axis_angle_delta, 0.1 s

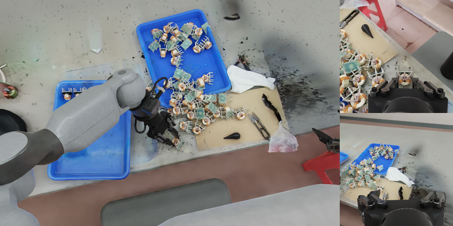R 290 -451 234, 74 31 -60, 37 -93 -2, 89. L 372 -71 17, -39 -41 -82, -73 68 1, 26. Camera 111 6 1116, 31 -7 -95, -22 -98 0

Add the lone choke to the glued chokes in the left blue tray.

left position: 0.2 0.3 2.4; rotation: -0.07 0.00 1.00 7.8; gripper: 1.2
